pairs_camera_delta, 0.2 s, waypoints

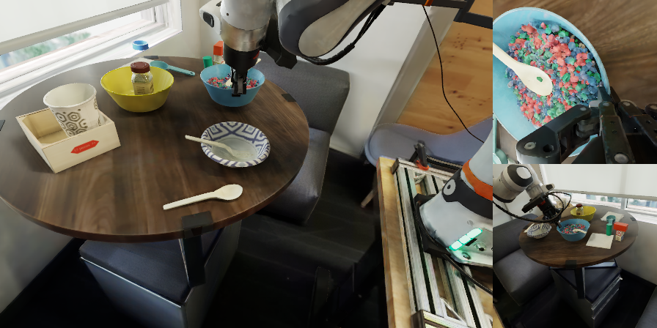R -26 -182 650, -12 38 92, 6 92 -38, 3. Camera 379, 10 -74 -67

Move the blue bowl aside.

position x=+36 y=+14 z=-17 rotation rx=+0.8 ry=-0.6 rz=+1.1 grip=-3
